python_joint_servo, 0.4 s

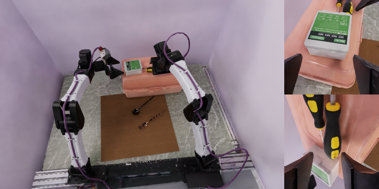R joints 21 128 141 -67 9 103, 520 -95 257, 59 7 -80, -80 -7 -59, 47. L joints -6 123 109 -7 67 19, 529 100 271, 28 -95 -13, -96 -28 -1, 85. Camera -117 5 946, 55 -3 -84, -8 -100 -2
right.servo_j([0.368, 2.240, 2.458, -1.170, 0.151, 1.804])
right.gripper.move(0.047)
left.servo_j([-0.097, 2.153, 1.907, -0.114, 1.163, 0.336])
left.gripper.move(0.085)

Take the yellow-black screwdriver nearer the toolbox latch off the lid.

right.servo_j([0.372, 2.306, 2.496, -1.174, 0.143, 1.790])
right.gripper.move(0.046)
left.servo_j([-0.106, 2.224, 1.903, -0.080, 1.188, 0.368])
